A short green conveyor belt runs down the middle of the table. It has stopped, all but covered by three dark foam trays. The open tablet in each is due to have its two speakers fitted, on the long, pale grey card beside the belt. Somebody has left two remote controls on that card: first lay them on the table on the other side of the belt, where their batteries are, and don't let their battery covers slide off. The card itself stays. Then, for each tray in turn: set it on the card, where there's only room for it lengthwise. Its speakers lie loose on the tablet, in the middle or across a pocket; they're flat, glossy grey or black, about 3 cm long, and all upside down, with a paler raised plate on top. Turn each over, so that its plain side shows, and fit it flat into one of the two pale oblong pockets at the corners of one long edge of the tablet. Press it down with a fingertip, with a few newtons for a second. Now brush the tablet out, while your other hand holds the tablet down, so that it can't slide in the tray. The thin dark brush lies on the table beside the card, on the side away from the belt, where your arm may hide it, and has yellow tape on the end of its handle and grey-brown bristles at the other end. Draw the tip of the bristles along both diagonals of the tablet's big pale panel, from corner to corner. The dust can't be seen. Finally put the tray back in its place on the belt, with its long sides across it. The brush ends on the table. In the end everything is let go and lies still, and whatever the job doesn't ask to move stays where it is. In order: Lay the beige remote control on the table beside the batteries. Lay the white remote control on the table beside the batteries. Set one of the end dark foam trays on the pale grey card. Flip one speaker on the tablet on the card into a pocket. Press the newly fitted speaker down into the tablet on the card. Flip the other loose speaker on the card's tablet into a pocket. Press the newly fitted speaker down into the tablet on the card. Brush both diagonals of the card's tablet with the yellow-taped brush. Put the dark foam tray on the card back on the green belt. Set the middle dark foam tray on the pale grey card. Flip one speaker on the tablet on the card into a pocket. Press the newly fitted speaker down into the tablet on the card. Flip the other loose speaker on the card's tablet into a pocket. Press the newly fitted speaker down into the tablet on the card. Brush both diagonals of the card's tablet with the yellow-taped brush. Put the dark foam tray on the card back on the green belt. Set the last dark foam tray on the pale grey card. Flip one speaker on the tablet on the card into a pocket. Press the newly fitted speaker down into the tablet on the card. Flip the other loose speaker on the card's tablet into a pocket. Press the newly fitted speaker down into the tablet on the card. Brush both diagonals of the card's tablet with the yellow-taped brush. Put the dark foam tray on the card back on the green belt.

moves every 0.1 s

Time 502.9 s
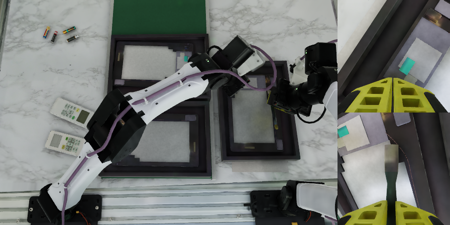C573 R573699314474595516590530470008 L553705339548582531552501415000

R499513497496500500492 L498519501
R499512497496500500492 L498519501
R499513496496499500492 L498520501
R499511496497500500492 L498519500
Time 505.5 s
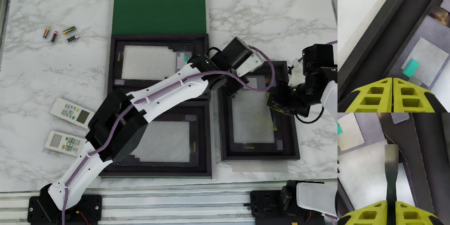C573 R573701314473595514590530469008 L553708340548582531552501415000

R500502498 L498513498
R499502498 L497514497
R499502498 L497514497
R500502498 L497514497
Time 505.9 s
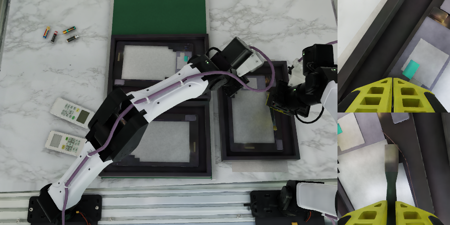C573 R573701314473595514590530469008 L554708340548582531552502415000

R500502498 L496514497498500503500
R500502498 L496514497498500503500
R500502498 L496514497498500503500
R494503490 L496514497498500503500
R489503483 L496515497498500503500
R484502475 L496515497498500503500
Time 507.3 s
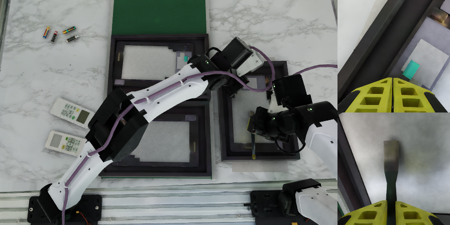C573 R558704296472595515592531475008 L554708340549582531552502415000

R489500467497505499492 L496513497498500503500
R490499467497505498492 L496513497498500503500
R490498468497506498492 L496513497498500503500
R492498469497506498492 L496513497498500503500
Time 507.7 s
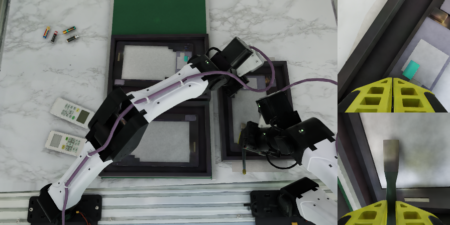C573 R551704287470594513591533476008 L554708340549582531552502415000

R494498472497507497492 L496513497498500503500
R500499481498508497492 L496513497498500503500
R501501484498508497492 L496512497498500503500
R503502485499508497493 L496512497498500503500
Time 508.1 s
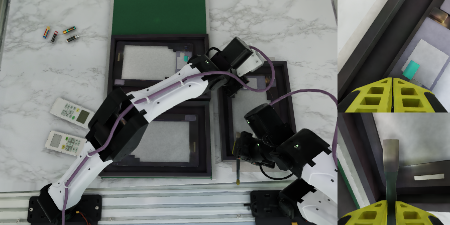C573 R548704281470595513591532475008 L554708340549582531552502415000

R501503484499506497493 L496512497498500503500
R502504485498506497493 L496512497498500503500
R502503487498505498493 L496512497498500503500
R502502487497505498493 L496512497498500503500
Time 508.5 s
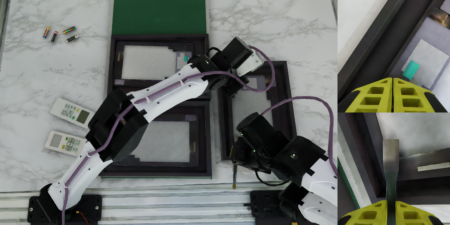C573 R546705278472595516591531473008 L554708340549582531552502415000

R502501485497504499493 L496512497498500503500
R501501484496503499493 L496512497498500503500
R502501484496503499493 L496512497498500503500
R504501487496503499493 L496512496498500503500
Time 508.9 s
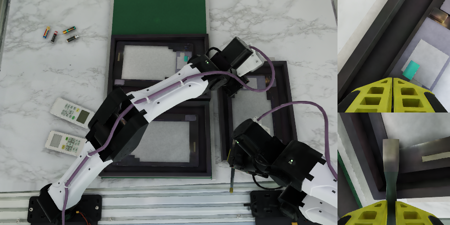C573 R545705276473595516591531472008 L554708340549582531552502415000

R505501488496503499493 L496512496498500503500
R506501490496502499493 L496512497498500503500
R506501490496502499493 L496512497498500503500
R500500500500500500493 L496511497498500503500
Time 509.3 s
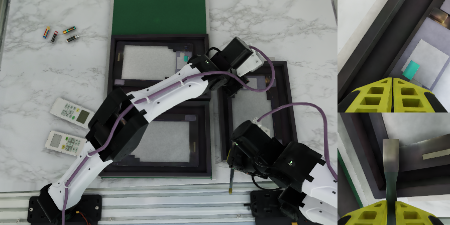C573 R544705276473595517591531471008 L554708340549581531552502415000

L496511496498500503500
L496511497498500503500
L496511497498500503500
L496511497498500503500
L496510497498500503500
L496510497498500503500
L496510497498500503500
L496510497498500503500
L496509497498500503500
L496509497498500503500
L496509497498500503500
R501487500 L496502497498500503500
R501473500 L496494497498500503500
R518464508502499497493 L495482496498500503500
R534458518504498496493 L494469495498500503500
R554468527507496493493 L486454489
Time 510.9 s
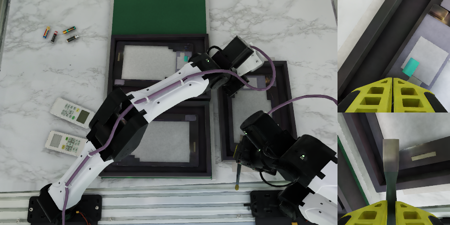C573 R550697279475595517590529468008 L553708339546583530552501415000

R566480527508491489493 L481438485
R568488524508486487493 L465427476501499499500
R567488526509482487493 L450413468503498497500
R566486531510479487493 L436410472507493494500
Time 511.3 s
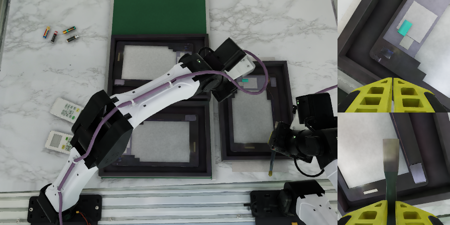C573 R574696287486597521592520466008 L541700331541587526552500415000

R566486535511478487493 L432415482512488491500
R567488538511478486493 L428430493514483489500
R569487542513479485493 L427443500516478488500
R572485547516481484493 L427447504517476488500
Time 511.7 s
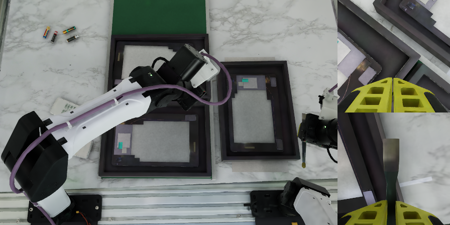C573 R594697293492598520596513475008 L516689324539584537563504423000

R575484549517483483493 L428445505518475487500
R562494543515485484493 L428442506519475486500
R549504537513487486493 L426443505519475486500
R532515527511490489493 L424446504518475487500
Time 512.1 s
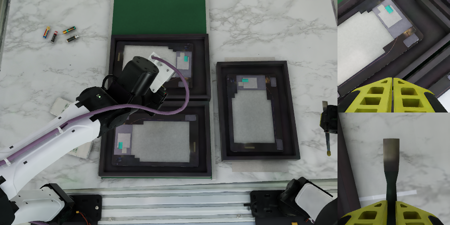C573 R609699301498596527599506486008 L491681323534576555579508439000

R522523521509494491493 L424450502517476488500
R516524514507497493493 L423453500517476489500
R515519515507498494493 L422456497517476490500
R516512516508498494493 L421458495517477491500
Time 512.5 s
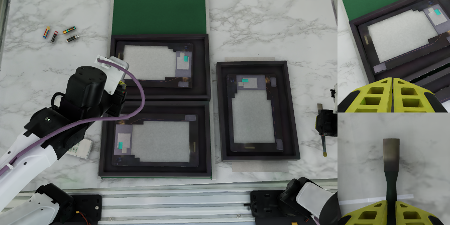C573 R610709302498596527599505490008 L466673323524567571592508461000

R516510516508499494493 L420460494516477491500
R514504514507499494493 L424464492515479492500
R514499513506500495493 L431468489513483493500
R514495512506500495493 L452475488510490495500
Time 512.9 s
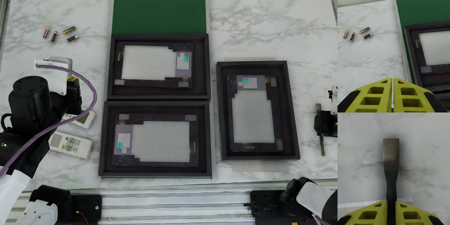C573 R611712303499596530599504490008 L439666323506555583599505489000

R512495511505500496493 L470480488508495497500
R512495510504500496493 L491485489505501498500
R511496509504500496493 L500487490504503498500
R510496508504500497493 L503486491505503499500
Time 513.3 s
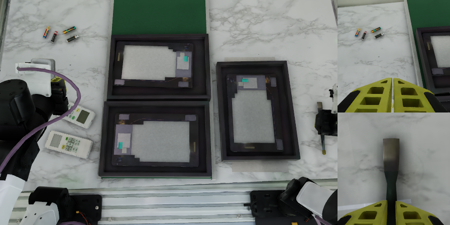C573 R612712304501595531600502490008 L434665322505554584600503492000

R508496507503500497493 L503485492505502499500
R505496505 L502485492505501499500
R503497503 L502485492505501499500
R502497502 L502486493505501499500
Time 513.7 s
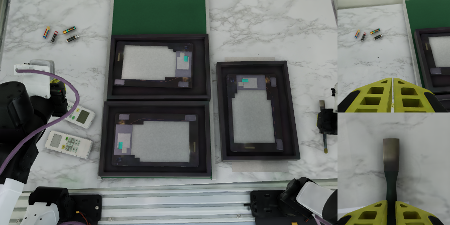C573 R613711305502594533600501491008 L434663321506552585600503492000

R502497502 L502490496504501499500
R502497502 L501495498
R501498502
hold
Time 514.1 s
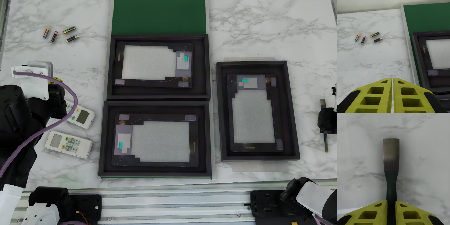C573 R614711306503594534600500491008 L434661320507551586600502491000

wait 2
R500503499
R500506499
R500509499
R500512499
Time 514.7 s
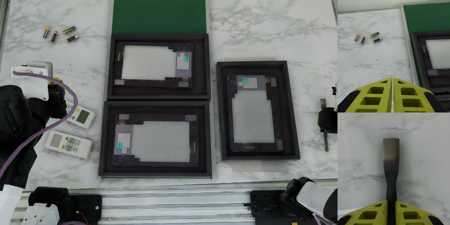C573 R614711306503594534600500491008 L434661320507550586600502491000

R499511498
R497510496
R496508494499500501519
R495508493498500501519
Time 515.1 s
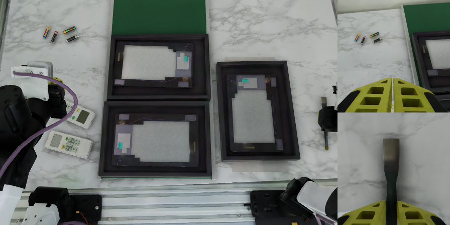C573 R615712308504594535600499491018 L434661320507550586600502491000

R495509492498500501515
R495509492
R495507493
R498503496
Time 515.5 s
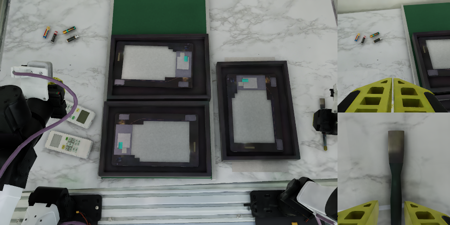C573 R614714306503594534600500491025 L434661320507550586600502491000

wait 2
R500491500
R500481500
R500463500
R501445501
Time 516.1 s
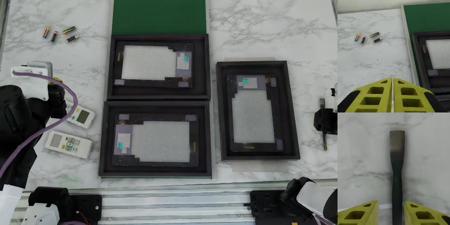C573 R614710306503594534600500491025 L434661320507550586600502491000

R490440510503490502518
R476446514503481506518
R459467519503469510510
R448481525505461513500
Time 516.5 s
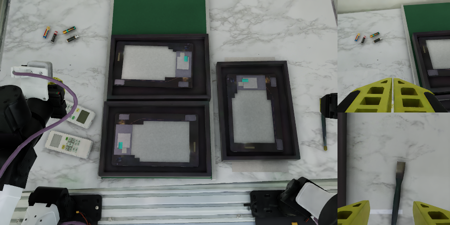C573 R611694313496591540600500508043 L434661320507550586600502491000

R443491530506457514500
R444492533507456514500
R445488536510455514500
R446485538512455514500
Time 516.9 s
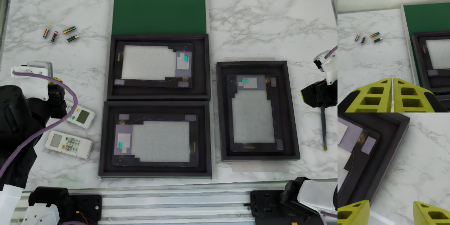C573 R597694325470587538587508549043 L434661320507550586600502491000

R446485536512455514500
R445486534511455515500
R444485531510455515500
R445485529510455516500
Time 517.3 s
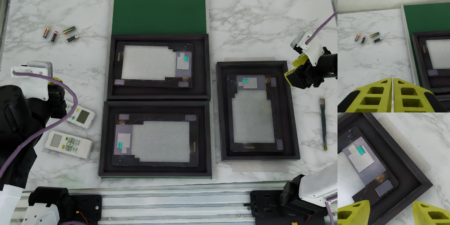C573 R583692339447580529556507583043 L434661320507550586600502491000

R444486526509455516500
R444486523508455516500
R449497516505460515500
R454507509503465515500
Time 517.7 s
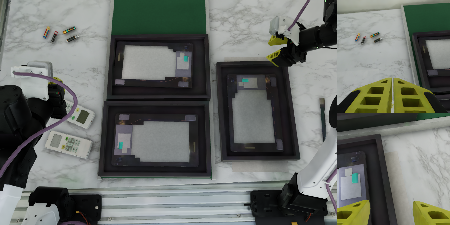C573 R570692352432572512515497599043 L434661320507550586600502491000

R467515495498476512500
R478516489496486510500
R486506486495493508500
R488498488495497507500
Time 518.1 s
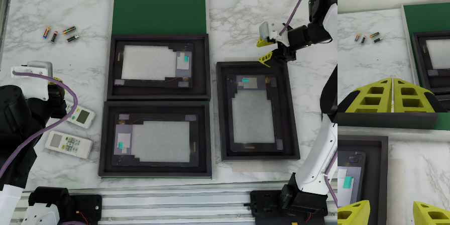C573 R566698353429570503499494600043 L434661320507550586600502491000

R489498488493498507500
R489498488492499507500
R489498488492499507500
R489498488492499507500
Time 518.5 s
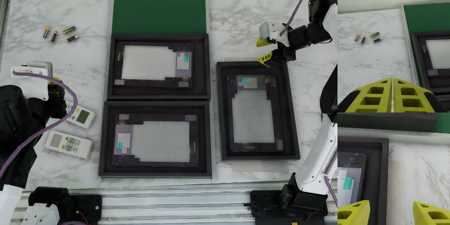C573 R565698353427568503498494600043 L434661320507550586600502491000

R491499489492500506500
R493499491493500504500
R495498493495500502500
R497498496
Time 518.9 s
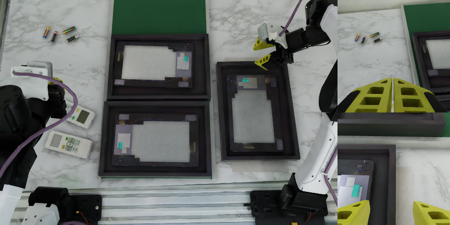C573 R563698350424565499498500600043 L434661320507550586600502491000

R499498499
hold
R502499501
R502499502
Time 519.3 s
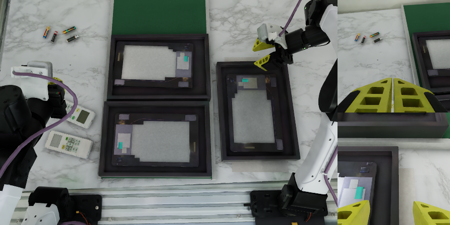C573 R562697350424565498498501600043 L434661320507550586600502491000

R502499502
R502500502
R501500501
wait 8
R500509504
R500517506
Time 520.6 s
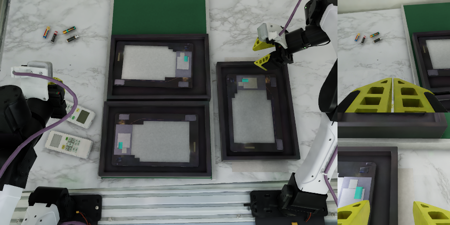C573 R562697350424565498498501600043 L434661320507550586600502491000

R499516506
R499520506
R499520505
R499517503
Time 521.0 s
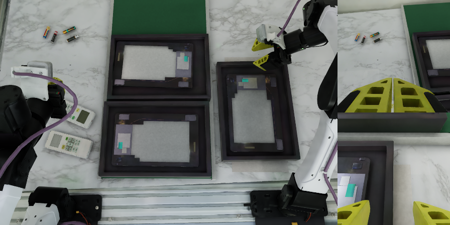C573 R563701352424565499499501600043 L434661320507550586600502491000

R498519501
R498519499
R498520498
R498519497499500500487
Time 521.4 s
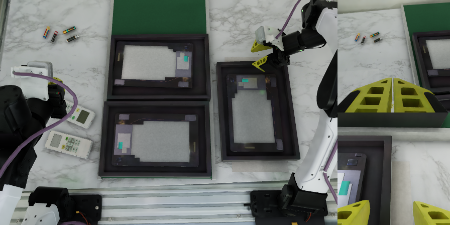C573 R563704352424565499499500600040 L434661320507550586600502491000

R498518497499500500487
R498518496500500500492
R499517496
R499515496
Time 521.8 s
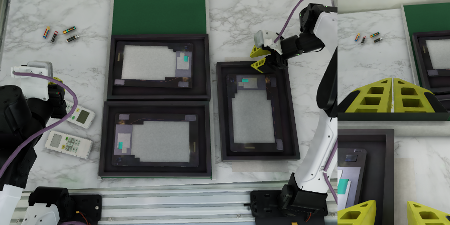C573 R563707351424565499499501600031 L434661320507550586600502491000

R499511498500500500486
R499509499500500500486
R499508498500500500493
R499508498
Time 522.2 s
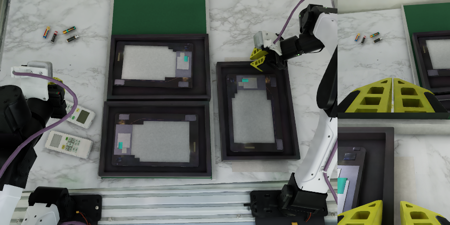C573 R563708351424565499499500600017 L434661320507550586600502491000

R499508498
R499505498
R499504499
R499502499
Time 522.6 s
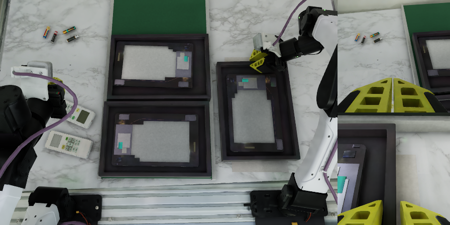C573 R563709351424565500499500600017 L434661320507550586600502491000

hold
hold
hold
hold
R499501499499500500483
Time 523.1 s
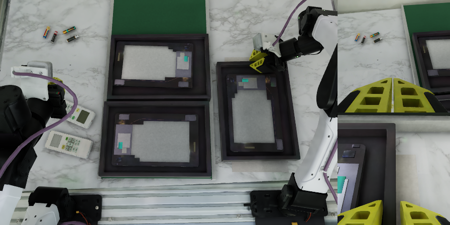C573 R563709351424565499499500600014 L434661320507550586600502491000

R500501499499500500482
R500501500500500500490
R500501500500500500490
R500500500500500500490
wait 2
R500493500502500500490
R501486501504500499490
R501478501506500499490
R501470501508500499490
R501463501506500499490
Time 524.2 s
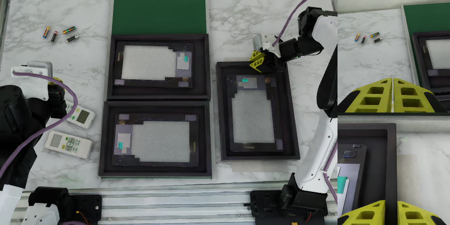C573 R562709350424566500499500600011 L434661320507550586600502491000

R501456501504499499490
R501451502500499499490
R500446501496500500490
R498447496492500502490
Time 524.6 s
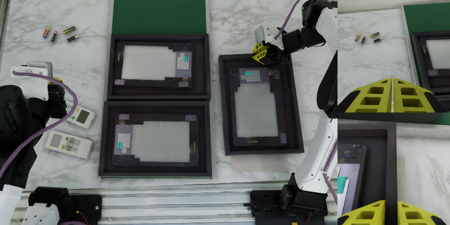C573 R564703355427568502498494600011 L434661320507550586600502491000

R496455486486501504490
R494466480484501505490
R494477478485502505490
R494482480487502504490
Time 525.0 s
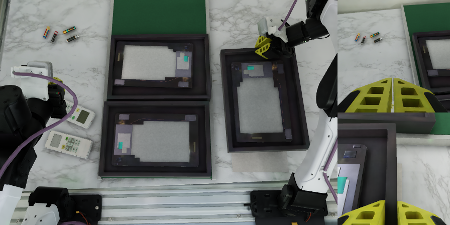C573 R564697355427568500498498600011 L434661320507550586600502491000

R494482483489502504490
R495482484490502504490
R495482484490502504490
R495482485491502504490
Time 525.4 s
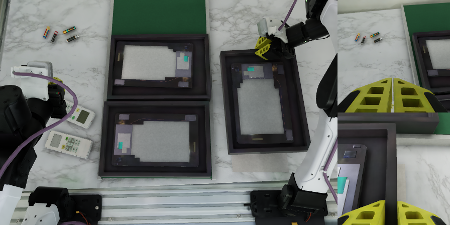C573 R564697354427568498497501600011 L434661320507550586600502491000

R495483488492502504490
R496485490493502503490
R496487492495502503490
R497490494496501503490
